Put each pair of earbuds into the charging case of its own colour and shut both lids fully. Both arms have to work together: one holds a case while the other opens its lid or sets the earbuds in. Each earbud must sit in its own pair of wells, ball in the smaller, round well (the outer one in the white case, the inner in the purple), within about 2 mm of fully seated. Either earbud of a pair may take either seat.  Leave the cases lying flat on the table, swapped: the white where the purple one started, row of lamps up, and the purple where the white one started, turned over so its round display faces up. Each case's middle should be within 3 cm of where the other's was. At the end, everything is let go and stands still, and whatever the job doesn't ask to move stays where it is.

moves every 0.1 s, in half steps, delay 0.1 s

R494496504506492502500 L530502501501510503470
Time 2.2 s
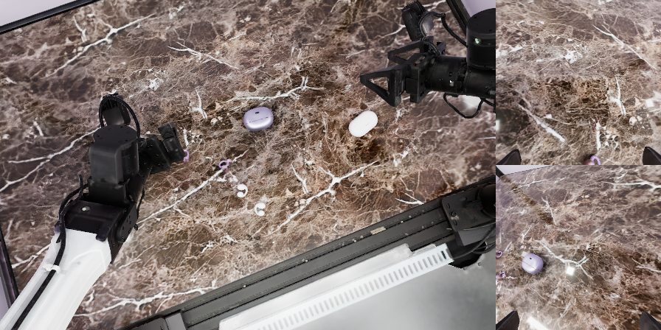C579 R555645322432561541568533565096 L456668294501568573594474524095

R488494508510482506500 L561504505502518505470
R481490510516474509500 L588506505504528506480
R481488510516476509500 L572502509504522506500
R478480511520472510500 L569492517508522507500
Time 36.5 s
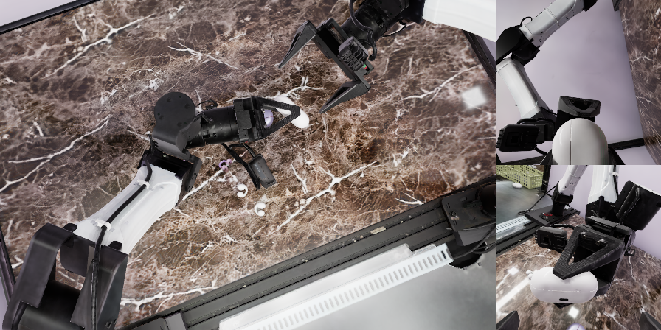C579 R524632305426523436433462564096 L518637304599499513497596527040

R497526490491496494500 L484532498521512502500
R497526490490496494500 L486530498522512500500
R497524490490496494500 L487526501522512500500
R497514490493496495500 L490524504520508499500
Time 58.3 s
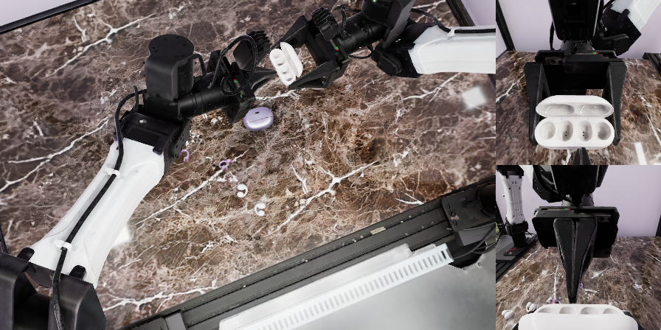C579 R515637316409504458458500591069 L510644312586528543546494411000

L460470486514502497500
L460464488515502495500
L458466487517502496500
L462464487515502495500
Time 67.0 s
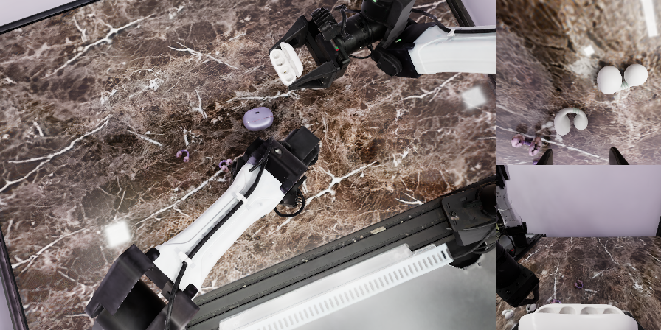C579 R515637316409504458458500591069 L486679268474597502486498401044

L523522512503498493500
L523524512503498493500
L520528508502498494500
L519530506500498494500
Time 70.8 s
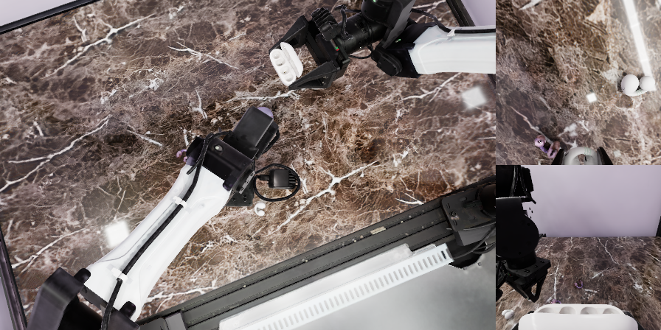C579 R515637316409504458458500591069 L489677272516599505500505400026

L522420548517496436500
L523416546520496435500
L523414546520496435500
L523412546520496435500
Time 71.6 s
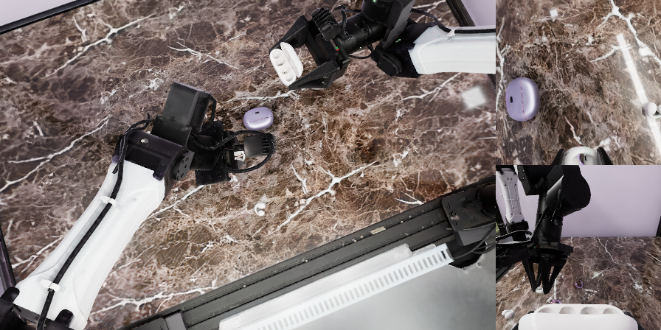C579 R515637316409504458458500591069 L492668283560578516514509401026

L518396546521492431500
L516392545521492431500
L514390545523492432500
L514384545523494432500
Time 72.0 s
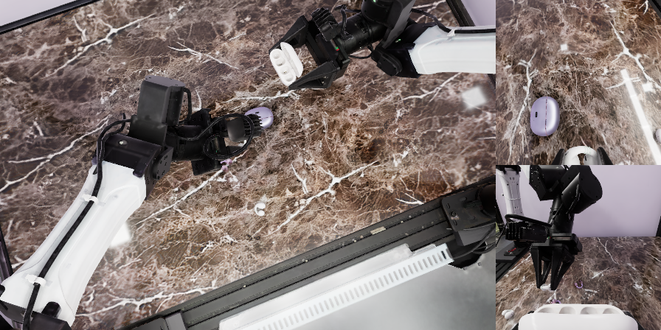C579 R515637316409504458458500591069 L494663289577560522523507403026

L513380544526494431500
L508378544526494431500
L504380543525494432500
L502380542527494433500
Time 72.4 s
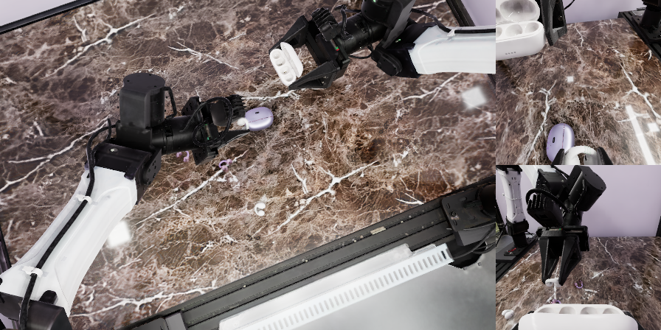C579 R515637316409504458458500591069 L497656295588536530531503405026

L502386542526494435500
L500398539524494436500
L503418529518496451500
L505428519516498466500
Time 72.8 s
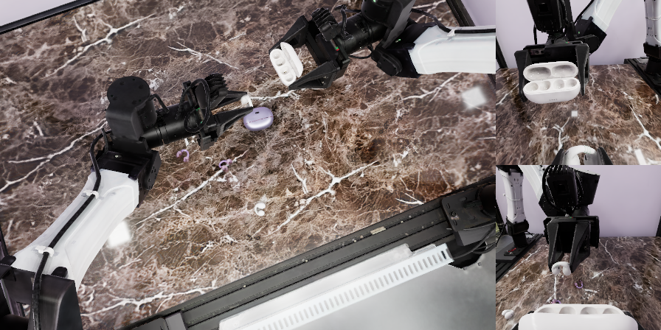C579 R515637316409504458458500591069 L500646303593509537537499407026

L506434511518500477500
L510442508517500485500
L511454511513500488500
L514458512513500490500
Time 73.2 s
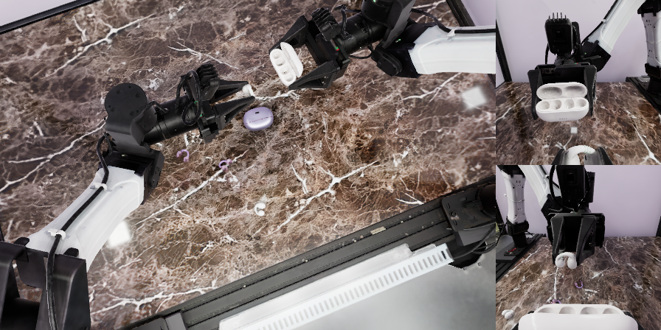C579 R515637316409504458458500591069 L501642305592499538538497408026

L516454513515500491500
L513454512516498492500
L507456509516498493500
L503458508516498493500
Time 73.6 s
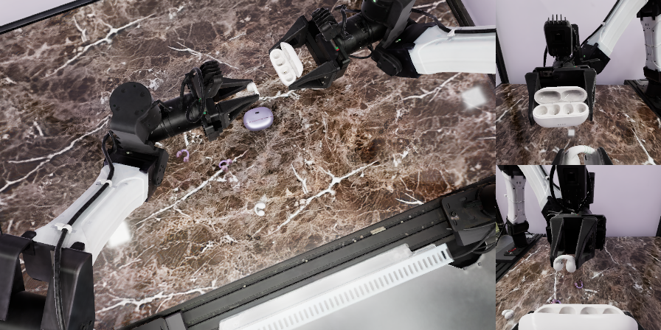C579 R515637316409504458458500591069 L503641305593497537537496407026

L503460508515498495500
L503460508515498495500
L503462508515498495500
L501466507513498494500
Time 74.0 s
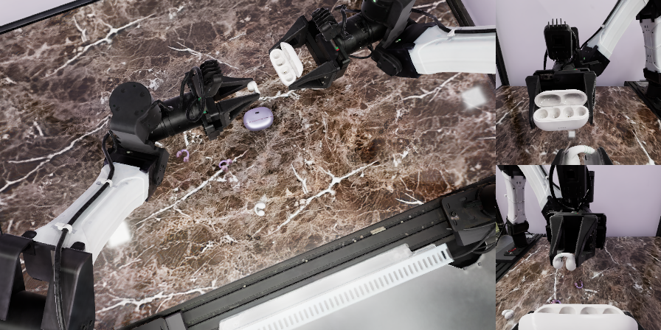C579 R515637316409504458458500591069 L503640306593496537537497407026

L500476504508498497500
L501488503
L499496502
hold
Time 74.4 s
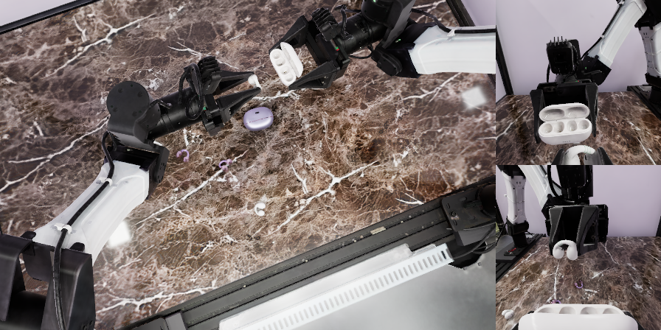C579 R515637316409504458458500591069 L504637307592492537537501407026

hold
hold
L517496507
L534494516501498503500
L549494522
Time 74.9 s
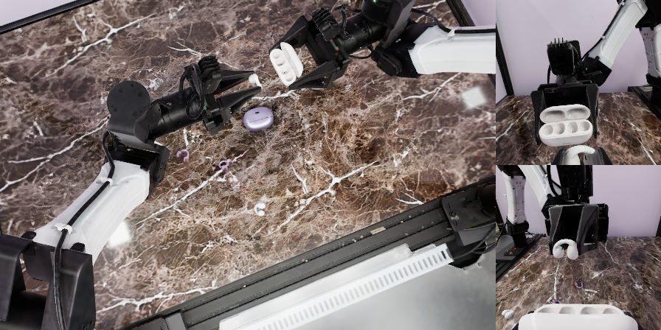C579 R515637316409504458458500591069 L505635307592492538538502407026

L552506525498498506500
L535522521493496506500
L525530523493496508500
L520530521494494509500
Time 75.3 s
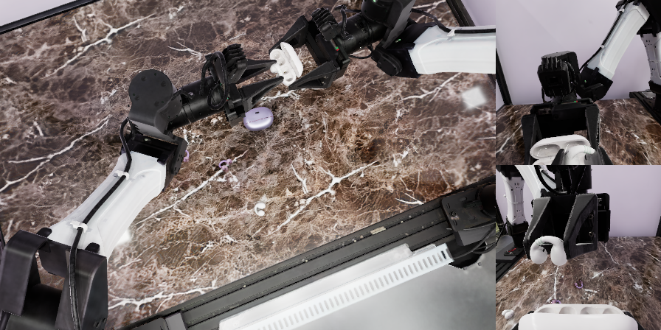C579 R515637316409504458458500591069 L513632310593491537537503407026

L521526522497496507500
L518524514497498507500
L511528509498498506500
L506534507496498505500
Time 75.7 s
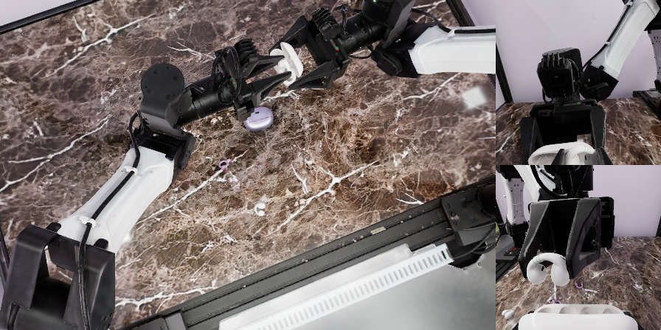C579 R515637316409504458458500591069 L516633312592492538538503408026

L504534506
L505536504
L506534502
L504530501
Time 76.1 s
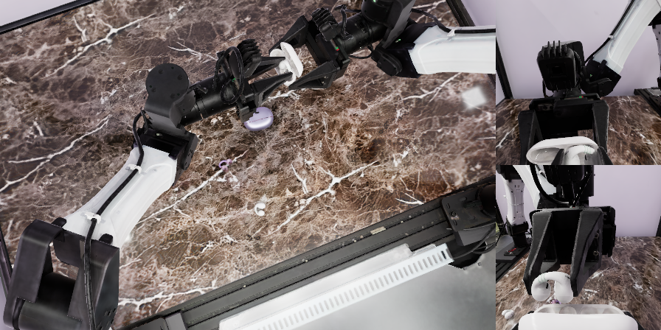C579 R515637316409504458458500591069 L516636313592494539539501408026

L502522501
L502518501
L501514498
L501512498
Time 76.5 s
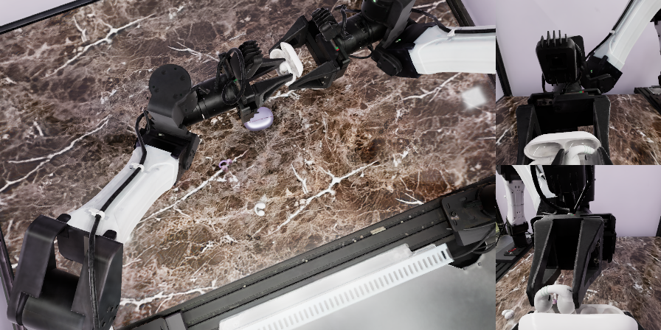C579 R515637316409504458458500591069 L516638313592495539539501408026

L501514498
L501514498
L501514498
L501512498
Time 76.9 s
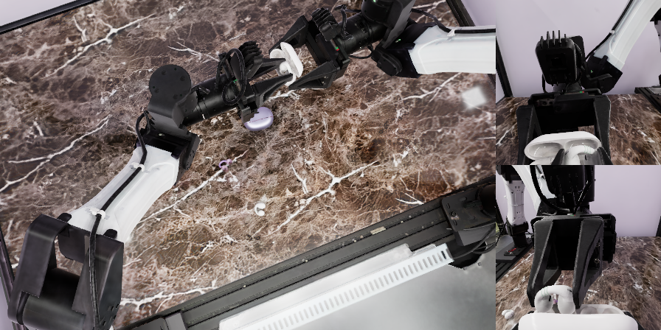C579 R515637316409504458458500591069 L516638313592494539539502408026

L501508498
L500506496
L499504497
L499506497
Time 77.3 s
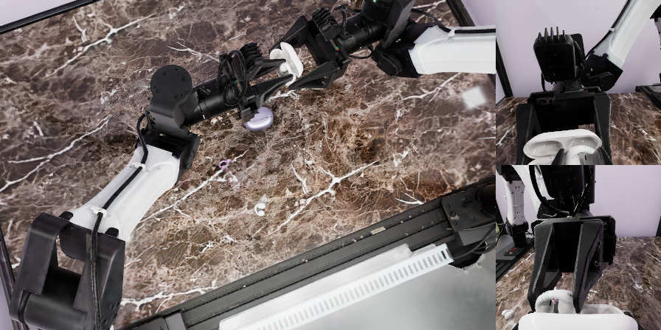C579 R515637316409504458458500591069 L517639314592494539539503408026

L499506497
L499506497
L499506497
hold
hold
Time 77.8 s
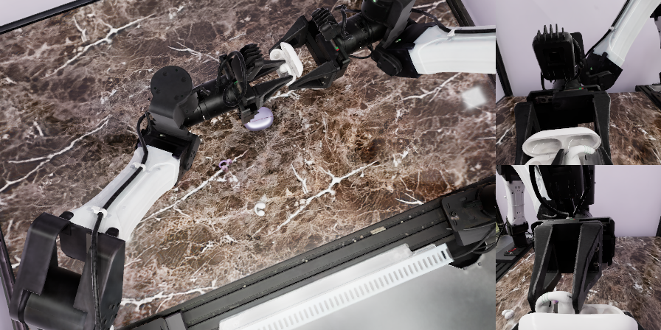C579 R515637316409504458458500591069 L516639313592495539539503408026

hold
hold
hold
L500498500500500500514
L500498500500500500508
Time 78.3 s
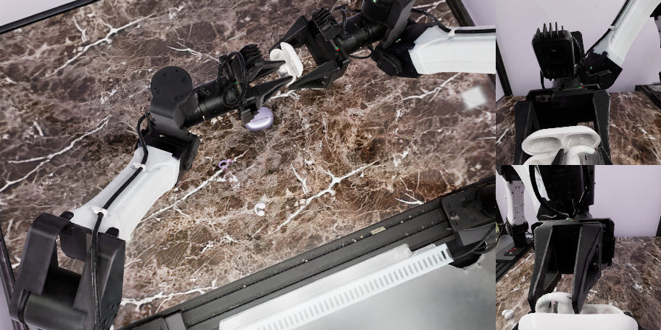C579 R515637316409504458458500591069 L516640313592495539539502408027

hold
hold
hold
hold
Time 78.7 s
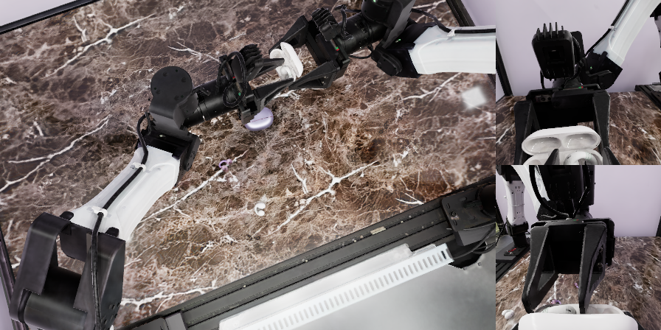C579 R515637316409504458458500591069 L516640313592495539539502408034

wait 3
L493486497499500502500
L488472493
L464476481494502519500
L443478471490504535500
L434488454488506547500
L428498447488508551500
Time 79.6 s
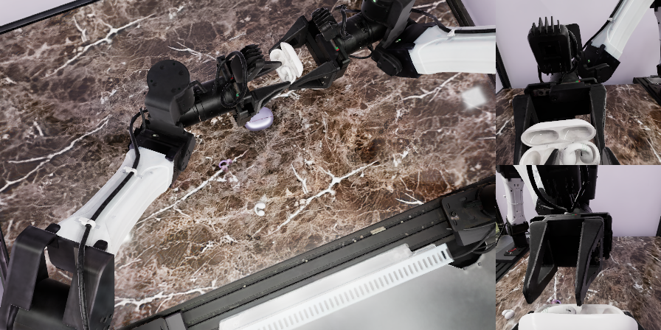C579 R515637316409504458458500591069 L513639311592504539539503408034

L446522435485510554500
L462540429482512555500
L471544422481512557500
L471540422485510559500
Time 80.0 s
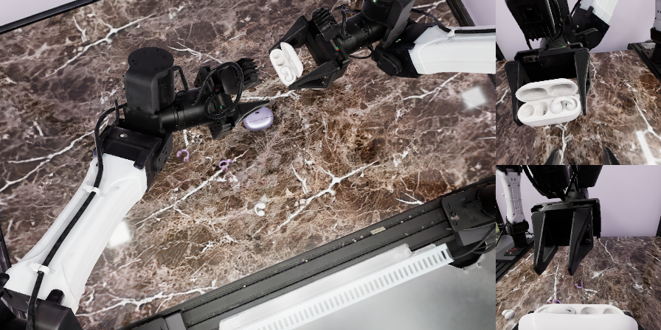C579 R515637316409504458458500591069 L504644303589530534535505406034

L472532420488510558500
L477526417490510556500
L477526417490510556500
L473524422490510556500
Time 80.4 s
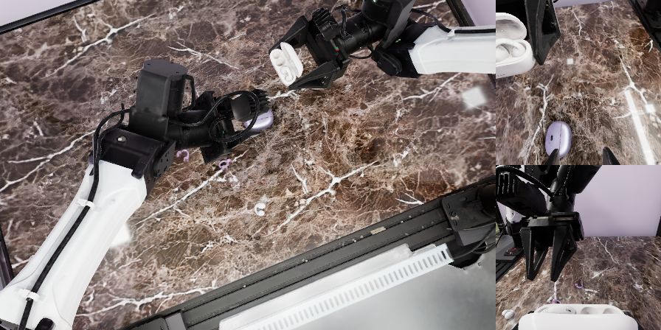C579 R515637316409504458458500591069 L499653292578556527529504405034

L472524426490508556500
L469522427490508556500
L469520427490508556500
L469518427491508555500
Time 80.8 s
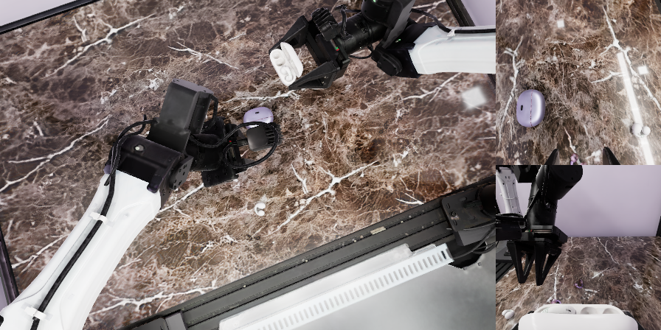C579 R515637316409504458458500591069 L495661280561577518523504403034

L466516428491506555500
L466516430489506554500
L464518429489506554500
L463522431488504556500
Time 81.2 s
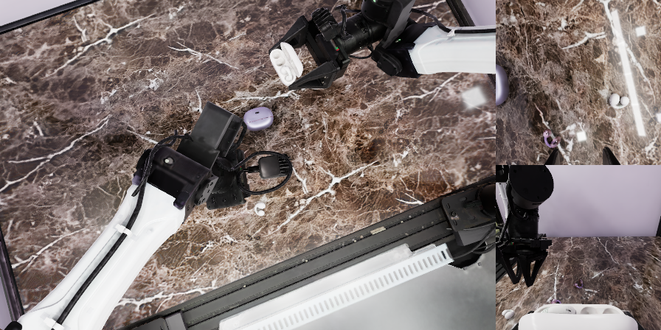C579 R515637316409504458458500591069 L492666270539592510517503401034

L464524434487502553500
L466526441486500550500
L468526451487498544500
L479528468488496534500
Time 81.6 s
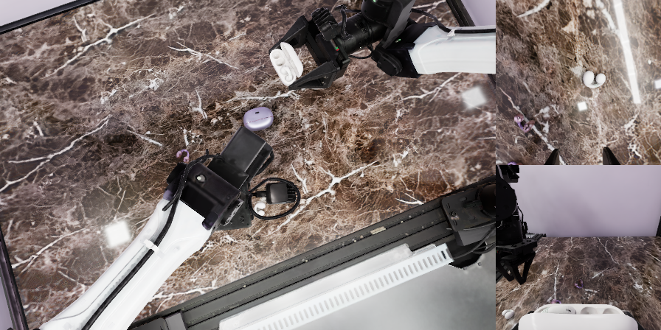C579 R515637316409504458458500591069 L489669261518598505511503401034

L490522481493494523500
L497514490495494513500
L502510494496494509500
L504508495497496507500
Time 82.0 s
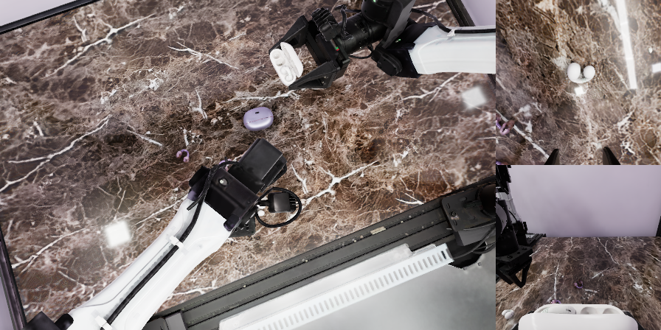C579 R515637316409504458458500591069 L488673257507600502510501401034

L506510496497496507500
L510510497498496506500
L511508500499496504500
L508502501
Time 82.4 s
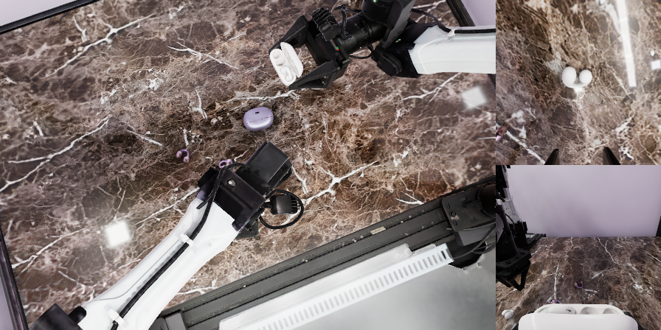C579 R515637316409504458458500591069 L488676257504600501511501401034

L504498501
L502494501
L500494500
L500494500
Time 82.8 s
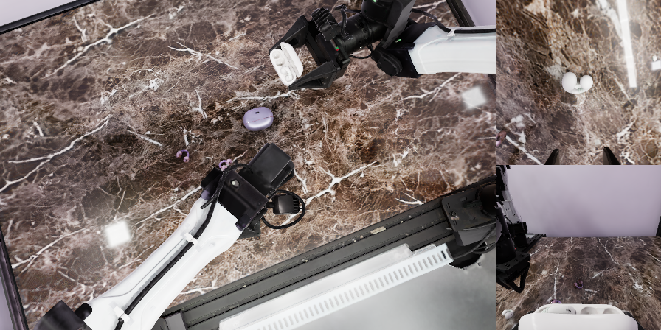C579 R515637316409504458458500591069 L489676257505600502511501401034

L500494500
L500494500
L501496498
L498498495
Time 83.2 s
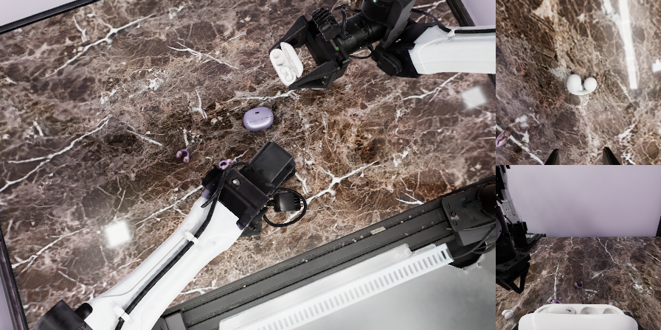C579 R515637316409504458458500591069 L490676258505600503512502401034

L496500494
L495500496
hold
hold
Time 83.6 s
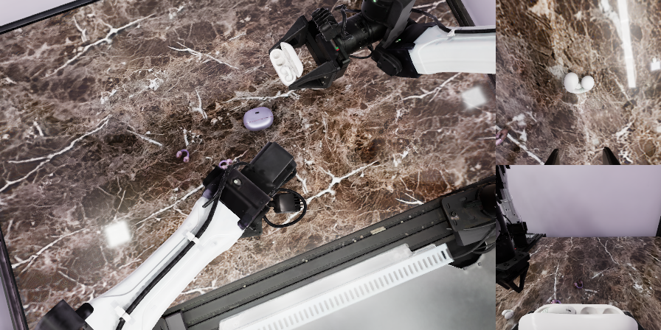C579 R515637316409504458458500591069 L489676257504600501512501401034

hold
hold
L522512505500508500511
L540524508500514500511
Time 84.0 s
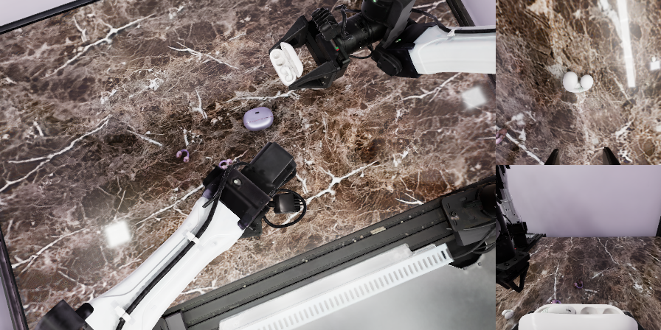C579 R515637316409504458458500591069 L489676257504600501512501401036

L539524505500514500508
L540528503500516500500
L535522505501516498500
L539518511504516495500
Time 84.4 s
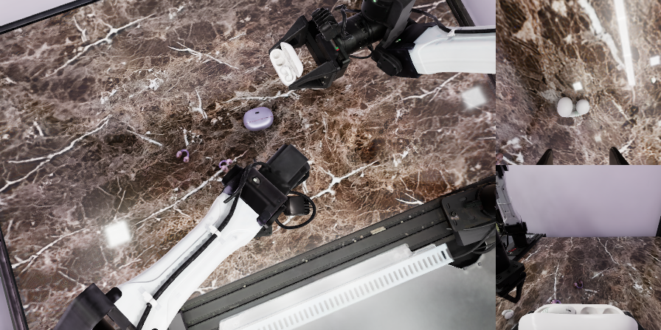C579 R515637316409504458458500591069 L494679257502600499507499400044

L531516508503514497500
L524518505503510497500
L519518507503508497500
L514518508503506497500
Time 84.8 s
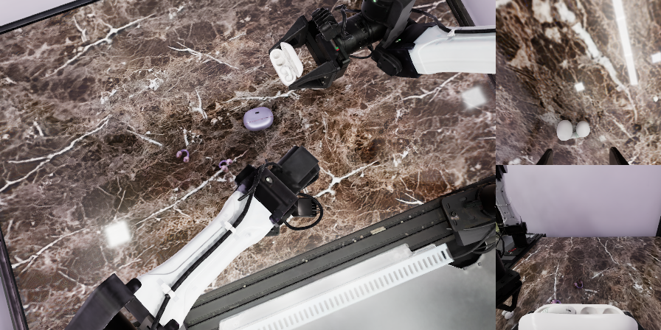C579 R515637316409504458458500591069 L497682257502600499503499400044

L512520507503506497500
L513520505503506497500
L514522503503506497500
L510520502501504496500
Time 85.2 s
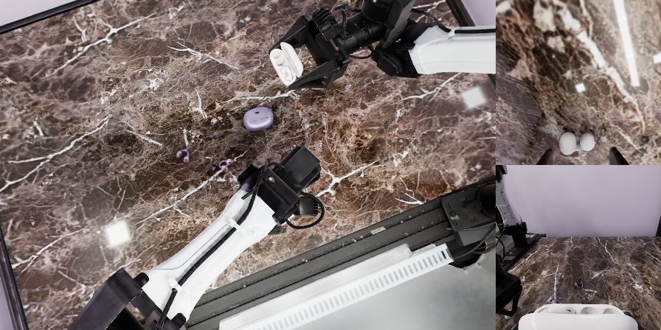C579 R515637316409504458458500591069 L499684258502600499503499400044

L506516500
L503512499
L501510498
L500510496
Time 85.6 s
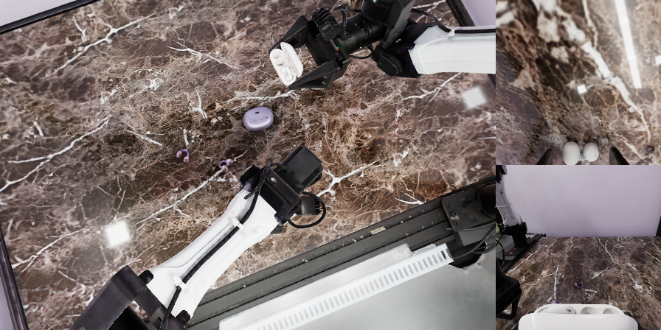C579 R515637316409504458458500591069 L500686259503600500502500400044

L500510496
L496510494
L498508495
L498504495
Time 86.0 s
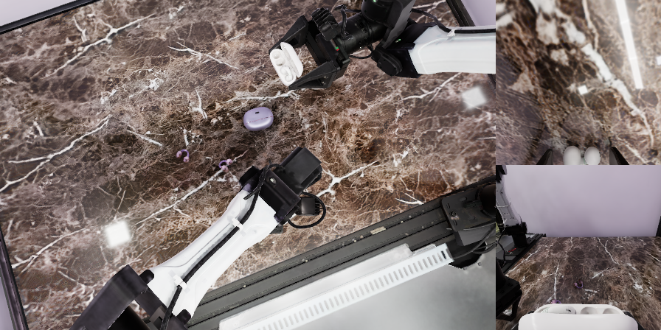C579 R515637316409504458458500591069 L500686259503600501501501400044

hold
hold
hold
hold
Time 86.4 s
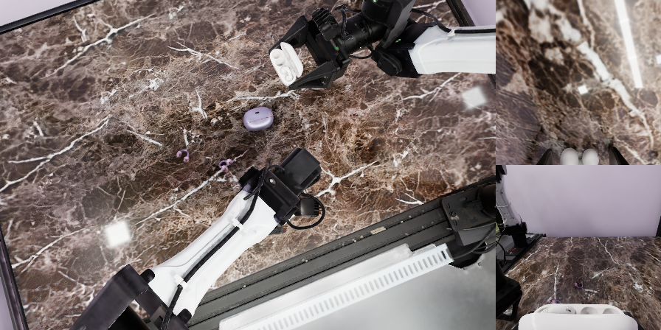C579 R515637316409504458458500591069 L500687259503600500501500400044

hold
L500500500500500500495
L500500500500500500495
L500500500500500500495
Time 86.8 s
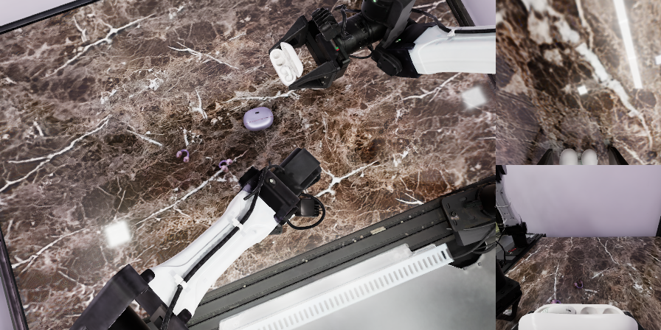C579 R515637316409504458458500591069 L500687259504600500501500400042

L500500500500500500495
L500500500500500500495
L500500500500500500495
L500500500500500500495
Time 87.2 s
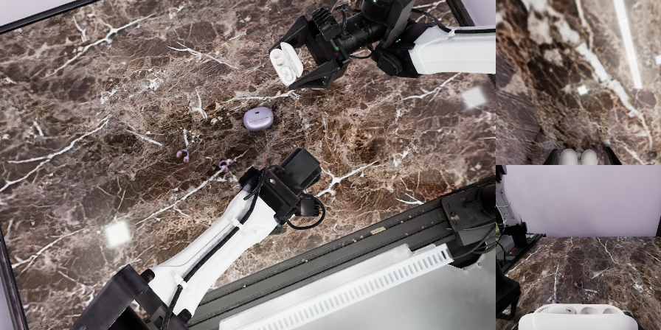C579 R515637316409504458458500591069 L500687259504600500501500400036

L500500500500500500495
L500500500500500500495
L500500500500500500495
L500500500500500500495
